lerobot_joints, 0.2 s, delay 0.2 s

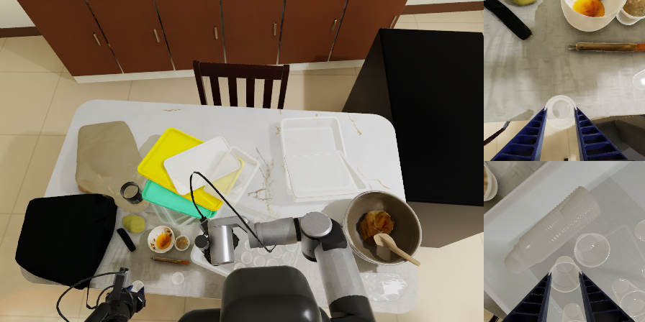R joints -80 -15 76 -91 -62 82 -29, 295 81 43, 14 9 -99, 55 -84 0, 37. L joints 54 49 16 -133 53 36 96, 189 384 36, 56 -10 -82, -17 -98 0, 38. Camera 72 7 1215, 44 -1 -90, -6 -100 -2
{"right_j1.pos": -79.8, "right_j2.pos": -14.8, "right_j3.pos": 76.1, "right_j4.pos": -90.8, "right_j5.pos": -62.0, "right_j6.pos": 82.3, "right_j7.pos": -28.7, "right_grip.pos": 36, "left_j1.pos": 54.0, "left_j2.pos": 48.6, "left_j3.pos": 16.1, "left_j4.pos": -132.9, "left_j5.pos": 52.5, "left_j6.pos": 35.7, "left_j7.pos": 96.1, "left_grip.pos": 36}

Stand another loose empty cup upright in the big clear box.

{"right_j1.pos": -81.8, "right_j2.pos": -18.3, "right_j3.pos": 76.0, "right_j4.pos": -95.7, "right_j5.pos": -64.0, "right_j6.pos": 82.9, "right_j7.pos": -26.8, "right_grip.pos": 50, "left_j1.pos": 56.5, "left_j2.pos": 49.7, "left_j3.pos": 20.2, "left_j4.pos": -136.5, "left_j5.pos": 54.2, "left_j6.pos": 37.4, "left_j7.pos": 94.5, "left_grip.pos": 34}
